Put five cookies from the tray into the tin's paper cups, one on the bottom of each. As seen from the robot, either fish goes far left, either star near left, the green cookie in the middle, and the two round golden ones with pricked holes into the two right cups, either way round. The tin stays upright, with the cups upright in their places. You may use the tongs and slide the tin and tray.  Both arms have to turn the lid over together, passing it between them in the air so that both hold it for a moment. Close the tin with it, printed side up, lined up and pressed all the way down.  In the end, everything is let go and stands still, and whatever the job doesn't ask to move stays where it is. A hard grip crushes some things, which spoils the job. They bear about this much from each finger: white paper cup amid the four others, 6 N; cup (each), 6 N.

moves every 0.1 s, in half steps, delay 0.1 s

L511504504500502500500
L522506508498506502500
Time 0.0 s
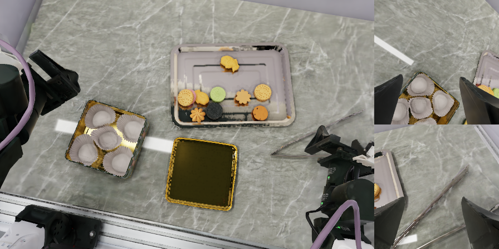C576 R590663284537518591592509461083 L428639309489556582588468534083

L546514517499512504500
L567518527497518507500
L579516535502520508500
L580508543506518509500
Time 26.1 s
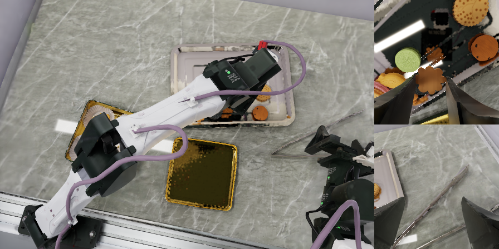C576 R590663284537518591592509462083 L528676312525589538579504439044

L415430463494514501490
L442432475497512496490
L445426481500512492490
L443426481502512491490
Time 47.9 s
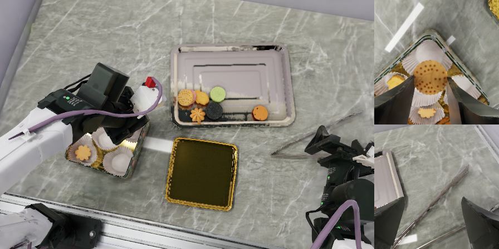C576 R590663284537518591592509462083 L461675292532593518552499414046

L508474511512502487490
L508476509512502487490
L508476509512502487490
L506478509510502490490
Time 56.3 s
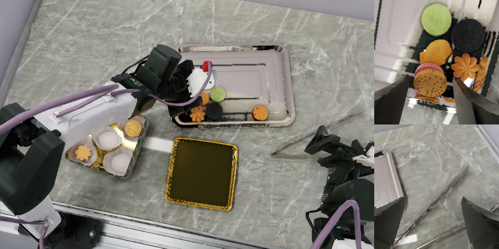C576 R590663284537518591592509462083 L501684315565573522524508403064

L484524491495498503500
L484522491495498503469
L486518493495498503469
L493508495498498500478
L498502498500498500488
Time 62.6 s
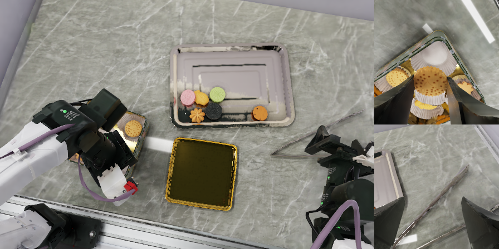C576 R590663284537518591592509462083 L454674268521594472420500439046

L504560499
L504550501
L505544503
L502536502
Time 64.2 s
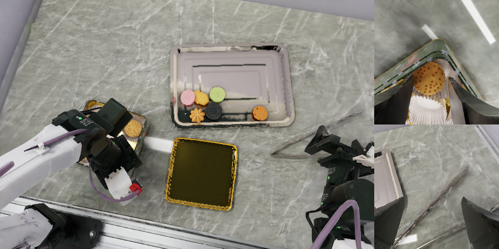C576 R590663284537518591592509462083 L455685268521594472420500440051

L500476498
L497450496500498500500
L498406502500492500500
L502366512502486498500
L522360528502472498500
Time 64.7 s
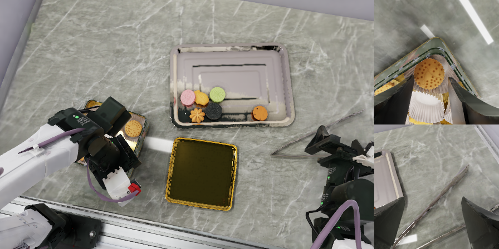C576 R590663284537518591592509462083 L455680269521594473421500439051

L533378530496460501500
L545424529490450502500
L556458533488444502500
L565486536488442502500
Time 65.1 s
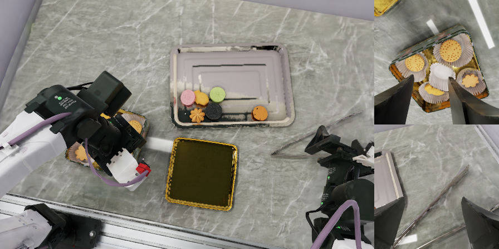C576 R590663284537518591592509462083 L461663276527594480432504427051

L573494546494440499500
L584494558501438496500
L587492566505438493500
L588492571507436492500
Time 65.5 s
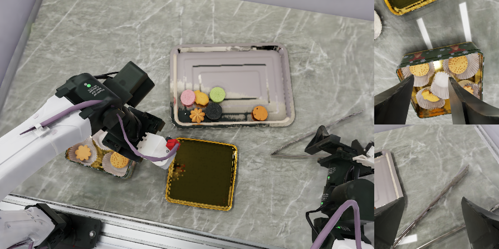C576 R590663284537518591592509462083 L470665280528594481453496412051

L587492574509436492500
L585492576509436494500
L585492576511438494500
L586490578511438494500
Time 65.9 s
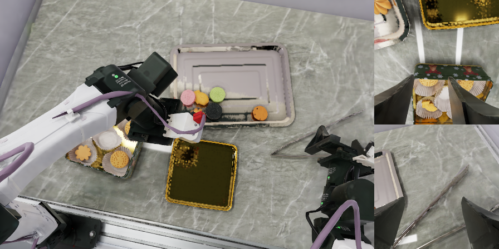C576 R590663284537518591592509462083 L481667288532594489480495402051

L584490579511438494500
L584490579511436494500
L584488579511436494500
L584488579511436494510
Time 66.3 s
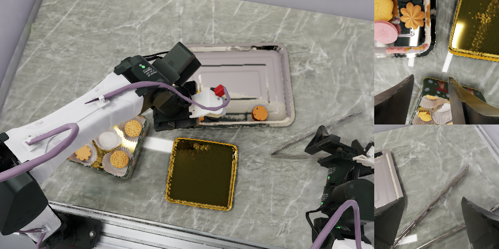C576 R590663284537518591592509462083 L492670296532595498507496400051

L586488578511436494510
L586490578511438496508
L584492579511436496500
L581498575511438496500
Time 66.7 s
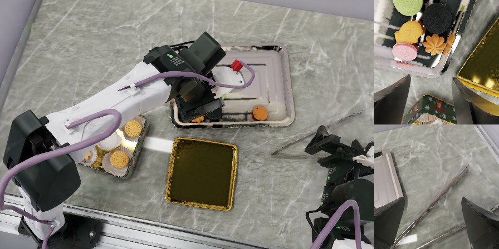C576 R590663284537518591592509462083 L504672305531595508534497406061

L571504567509440496500
L549500551508454498500
L538504545506460499500
L529504539506468499500
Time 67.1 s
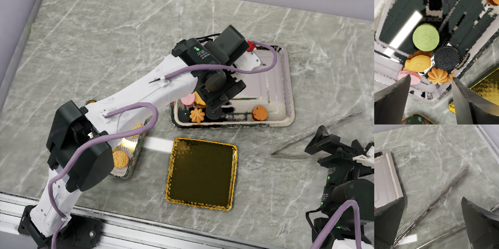C576 R590663284537518591592509462083 L514676313529594516555498416061

L529502539508472498500
L525502532508478500500
L520500527510482500500
L515498523510486498500
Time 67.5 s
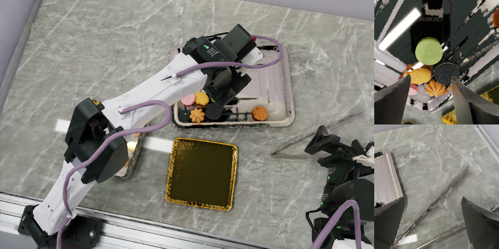C576 R590663284537518591592509461083 L518680316526595519564498423061

L513496522510490498500
L514496526510490498500
L514500528512492498500
L516500529512492498500
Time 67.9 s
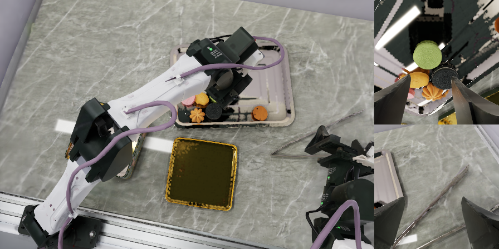C576 R590663284537518591592509461083 L519683316524595519567498426061

L516492527511494496500
L516486527513494495500
L516480527513496493500
L516476527515496493500
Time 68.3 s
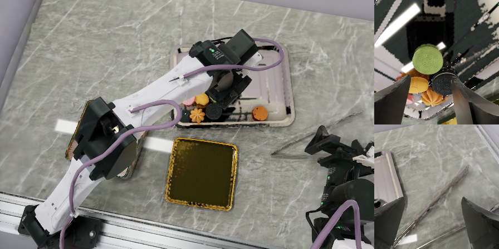C576 R590663284537518591592509461083 L519685316523596519568498427061

L516476527515496493500
L515476525513496493500
L513478522511498496500
L512478518509498496500
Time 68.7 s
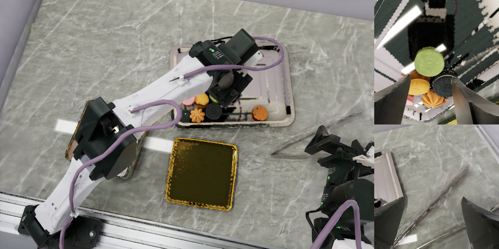C576 R590663284537518591592509461083 L519685318524595521569499428061

L507486513507500496500
L503498504
L498504498
L495506495
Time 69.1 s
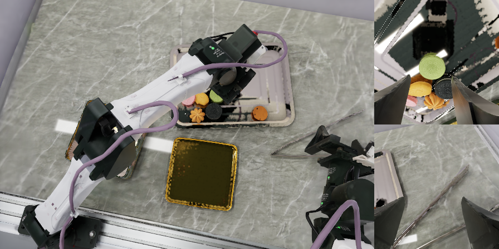C576 R590663284537518591592509461083 L521682320526593526570500428061

L494506493
L494506493
L494504493
L497500496
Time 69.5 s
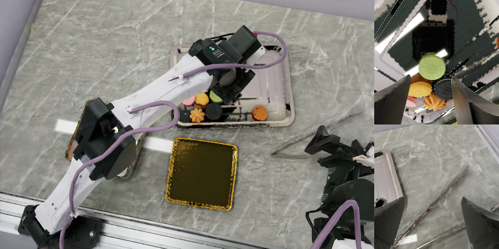C576 R590663284537518591592509461083 L521683320525593525570501428061

L500496498
L500492500
L500492500
L500506498
L499518496
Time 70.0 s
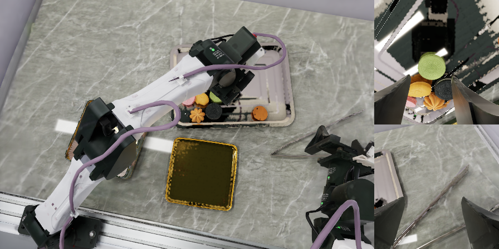C576 R590663284537518591592509461083 L521683320525594525570501428061

L499526496
L504522501
L510510508505500493500
L512506510505500493500
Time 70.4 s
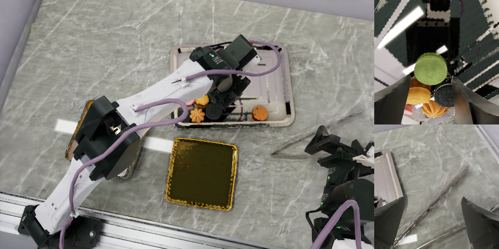C576 R590663284537518591592509461083 L519690318522595523570501428061

L512504508505500493500
L508506507
L505506505
L505506503
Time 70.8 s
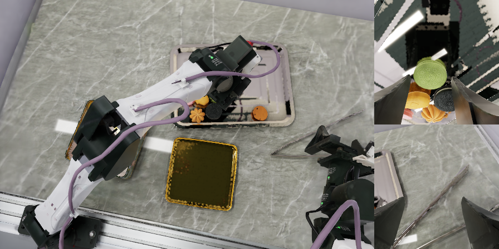C576 R590663284537518591592509461083 L520690319525594525570501428061

L505506503
L502506502
L500506500498500500469
L500506500498500500469
